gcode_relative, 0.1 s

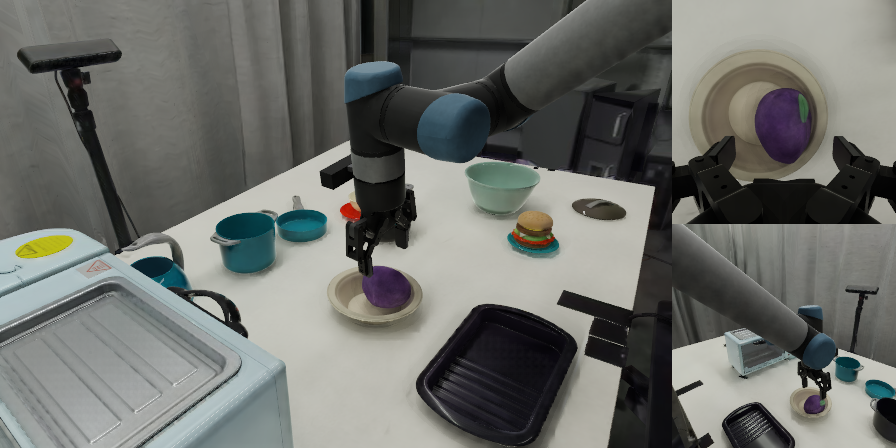R 596 -99 95, -3 -11 -99, -24 -96 12, 85. Camera 334 492 491, 45 -76 -46, -87 -50 -3

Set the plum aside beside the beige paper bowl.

G91 G1 X-0.2 Y-1.0 Z-6.2
